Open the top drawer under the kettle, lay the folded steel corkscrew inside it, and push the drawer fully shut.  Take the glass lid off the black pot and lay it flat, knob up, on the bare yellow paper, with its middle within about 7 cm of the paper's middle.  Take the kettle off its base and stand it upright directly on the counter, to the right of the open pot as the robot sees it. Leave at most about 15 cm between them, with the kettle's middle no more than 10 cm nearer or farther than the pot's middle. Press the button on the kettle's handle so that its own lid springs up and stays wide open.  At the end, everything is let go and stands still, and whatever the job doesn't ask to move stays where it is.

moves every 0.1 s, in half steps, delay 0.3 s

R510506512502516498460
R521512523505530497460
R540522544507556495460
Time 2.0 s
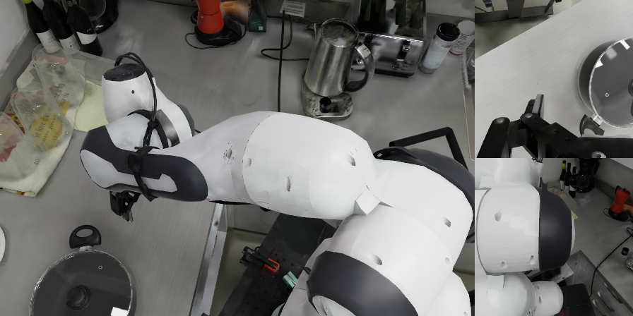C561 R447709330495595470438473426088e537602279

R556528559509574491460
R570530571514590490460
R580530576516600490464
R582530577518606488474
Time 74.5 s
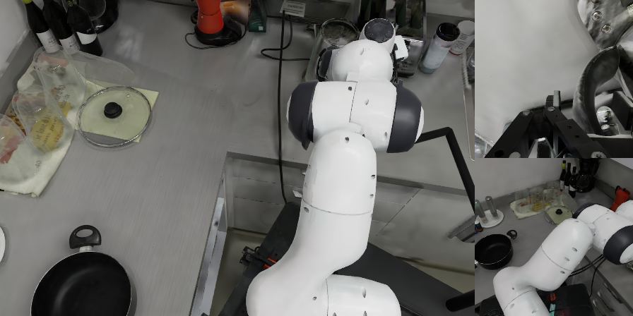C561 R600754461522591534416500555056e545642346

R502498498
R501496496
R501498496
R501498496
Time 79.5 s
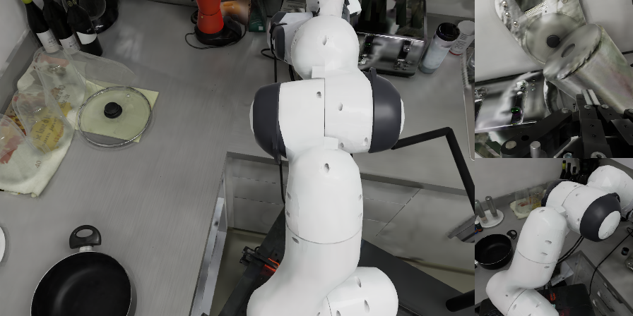C561 R558722467517591538410499543000e529625334

R509496507
R509498507
R507498507
R505498507
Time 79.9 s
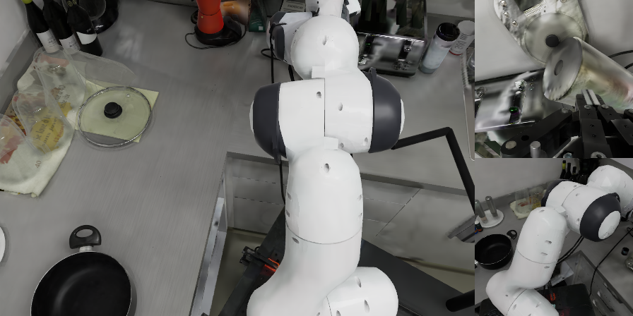C561 R558722467517591538409499542000e529625334

R501498506
R499500504
hold
hold
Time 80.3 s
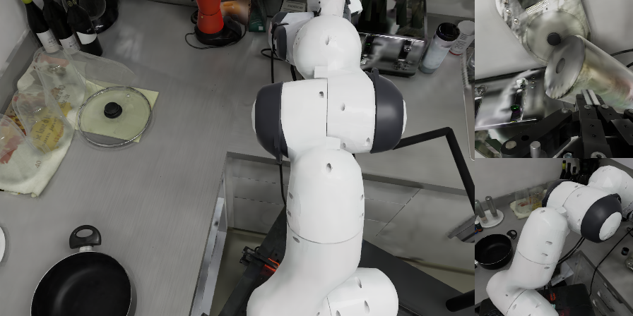C561 R559721468517591538409499542000e530625334

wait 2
R508512503499488504540
R515520506501478510540
R523528509502466516540
R529530512503460521540
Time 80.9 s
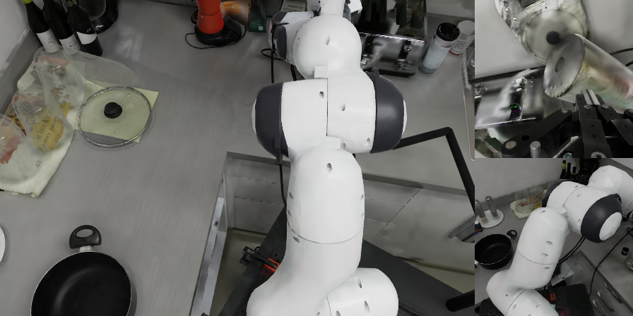C561 R559721468517591539409499541002e530625334

R528534514503456523540
R524536518503454523540
R518538517503454523539
R514538518502452525530
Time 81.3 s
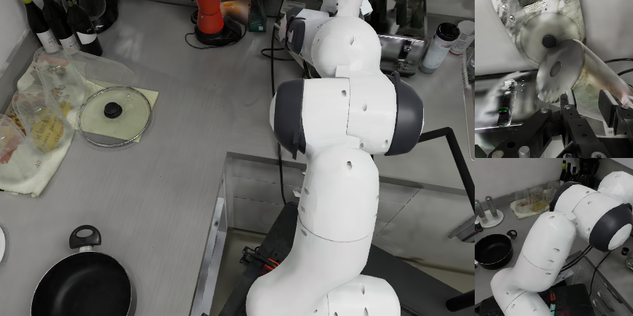C561 R562725468504592540404493527035e538626335

R511538520502452525520
R513536522502452525512
R513538524504452525500
R510540526504452527500
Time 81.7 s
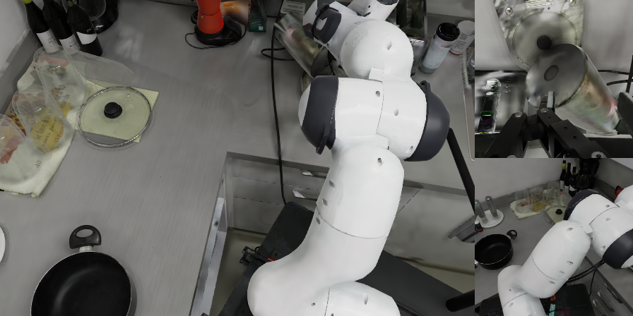C561 R567729468486591538402483504071e549630337

R508550527504458525500
R506560529505464523500
R499570532506476517500
R491574531504486513500
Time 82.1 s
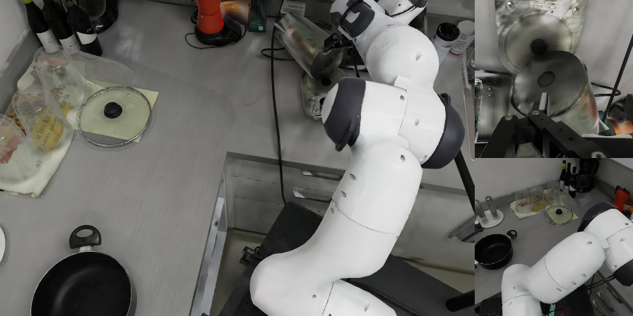C561 R571734468469589532405473482078e558638340

R486554528505492509500
R481532521503494508500
R481510517503496507500
R482500514503496505500
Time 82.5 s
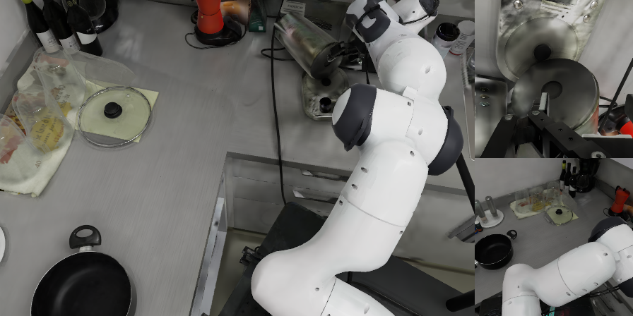C561 R574743470460587529410468471078e564648344

R482500510503496505500
R481502507501496504500
R483506504
R489508504
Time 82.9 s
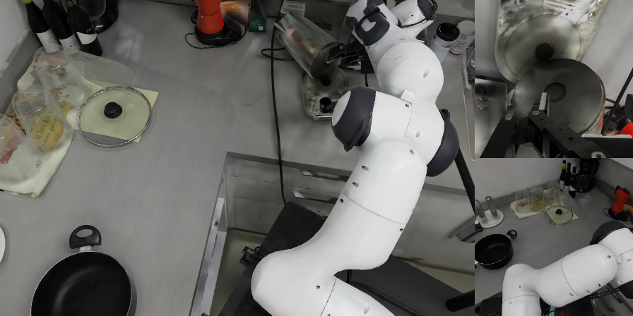C561 R574745472459586529410467470078e565652345

R496506501
R502504500
R504500499
R504498499
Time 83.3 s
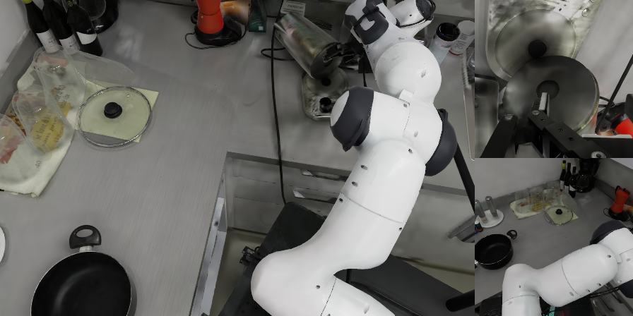C561 R571746473457585529411466469078e564652346

hold
hold
hold
hold
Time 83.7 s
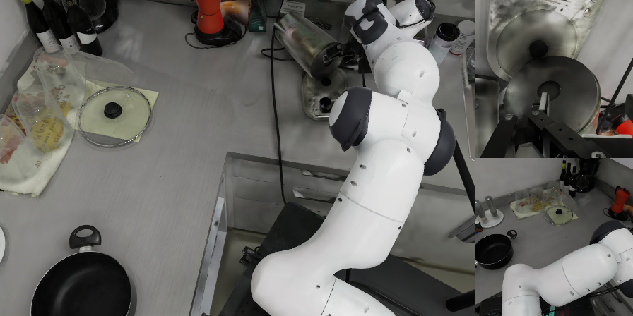C561 R572746473457585529411466469078e564653346

R493512503
R487522506
R482534512
R481540517
R483542522
R486542524502504500500
R488542527502506500500
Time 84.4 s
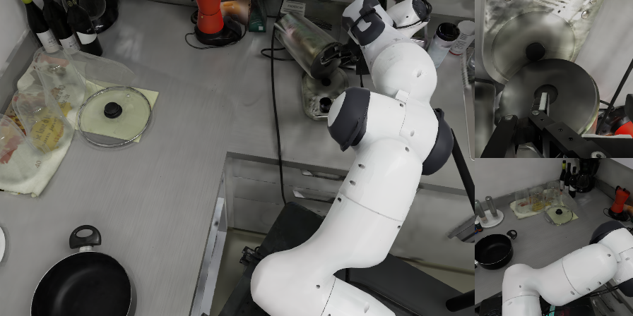C561 R570749473456585528412465468078e564654347

R490542529502506500500
R490540529502506498500
R487540531502508498500
R494528525502508498500
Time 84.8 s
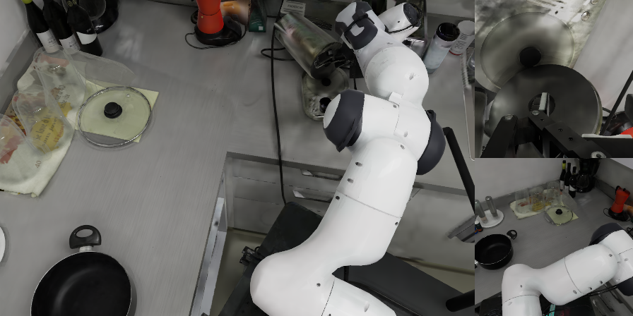C561 R566754474455585527412464467078e563658349

R499518522502508498500
R506508517502508498500
R508502513502508498500
R508500511500508500500
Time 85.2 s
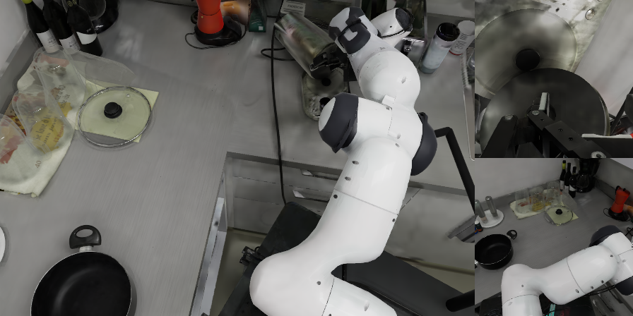C561 R564759476455585527413465467078e562663350

R506500511500508500500
R505502509
R503504507
R502504502
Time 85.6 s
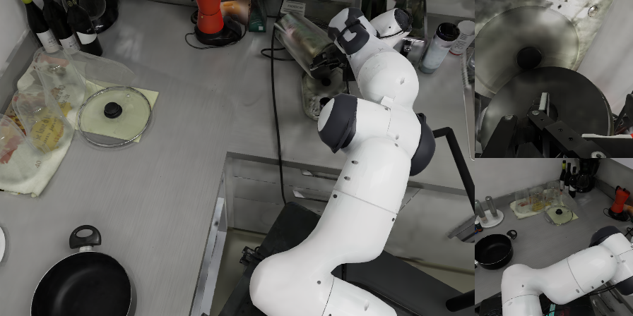C561 R564760477456585528412465468078e561664351

hold
hold
hold
hold
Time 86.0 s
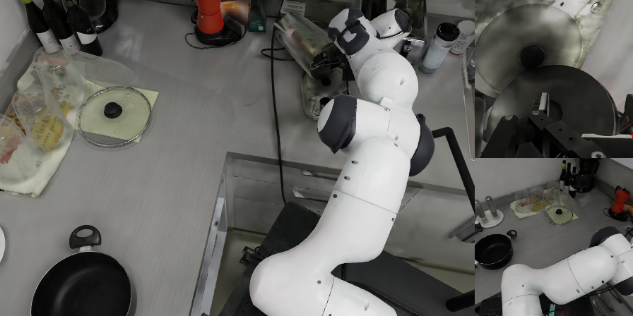C561 R565760478456585529411465470078e561665351

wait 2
R496500501
R493500505
R491502509
R488502510
R488504510
R490504511500498498500
R495504507
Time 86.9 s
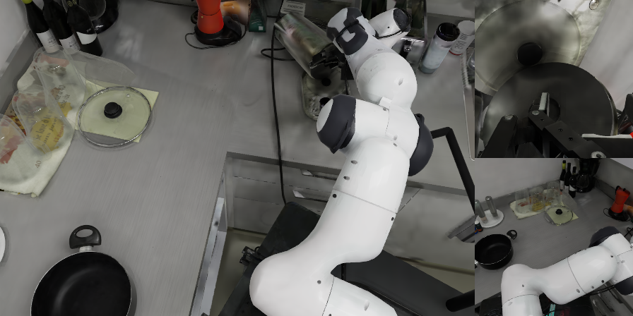C561 R563760479456585530411465470078e561665351

R499504504
R502504500
R504502499
R502502498
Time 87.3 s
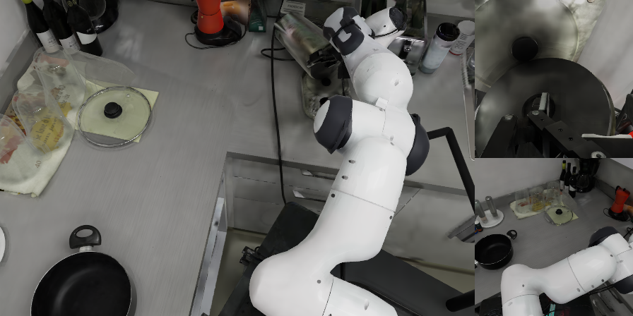C561 R562760481456585530411465470078e560666352

hold
hold
hold
hold
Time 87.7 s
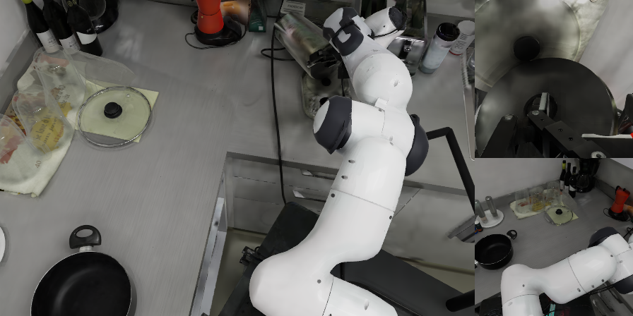C561 R562761481457585530411466470078e560667352

R498500498498498500470
R498500498498498500470
R498500498498500500472
R498500500500500502482
R496500501500500502487
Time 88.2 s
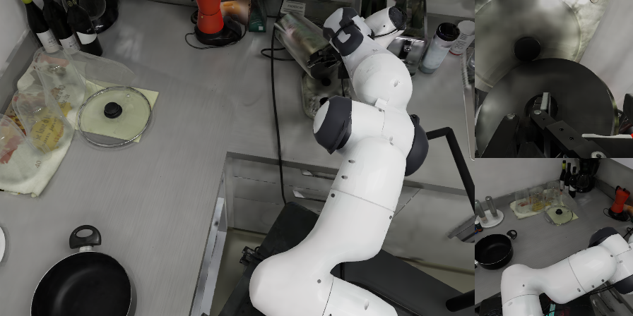C561 R562761481457585529411466469071e560667352

R496500501500500502487
R496500501500500502487
R496500501
R496500501
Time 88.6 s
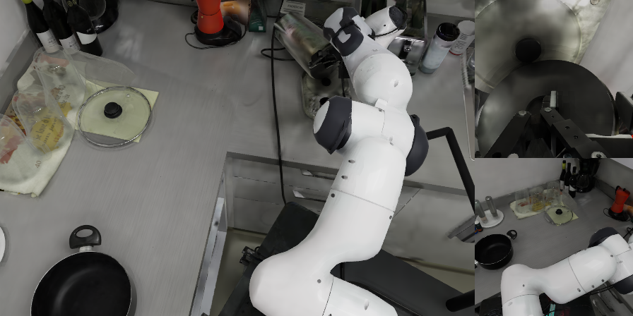C561 R562761480457586529411466469062e560667352

R496500501
R496500501
R496500501
R496500501
R496500501
R496500501
R496500501
R496500501
R496500501
R496500501
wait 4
R492498499503502494490
R486498498506502489490
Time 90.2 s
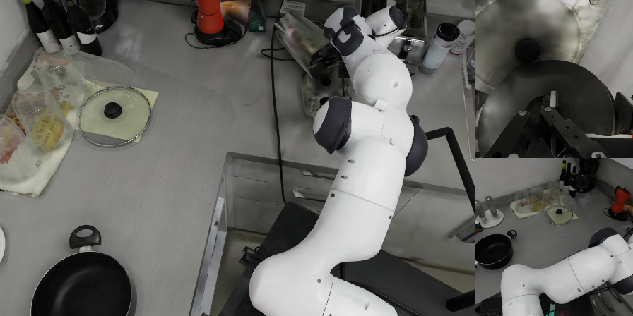C561 R562761481457585529411465470062e560668352

R479498495506504485490
R475498488507506481490
R477500480507508479490
R476500472505508479490
R477502464505508479490
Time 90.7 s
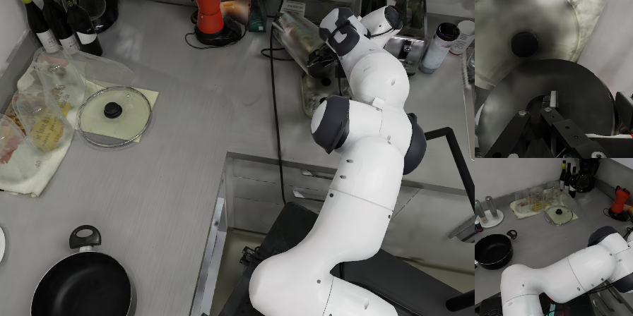C561 R560761482459586531410468470061e559666352

R476502460503508480490
R476502458503508480490
R474500456503506482490
R472500454503506482490
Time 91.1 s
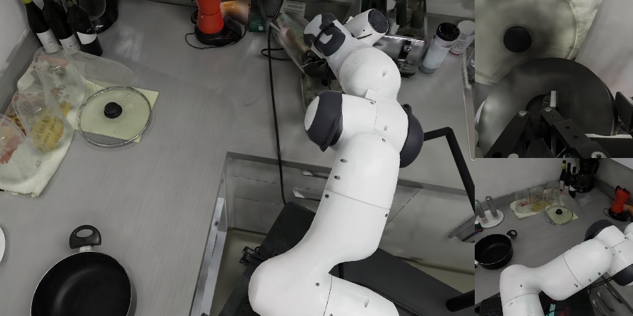C561 R557761483468587537406477474061e555661352

R473500452503506482490
R473498450503506482490
R473498448501506482490
R474496446500506484490
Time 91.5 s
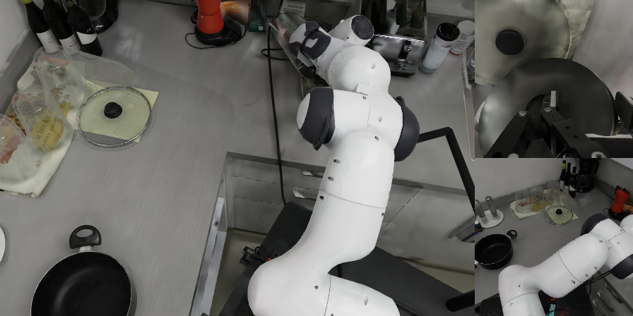C561 R554762482475588541404483478061e551657352

R476496446503506482490
R478496444503504482490
R480496444503504482490
R480496444503504482490
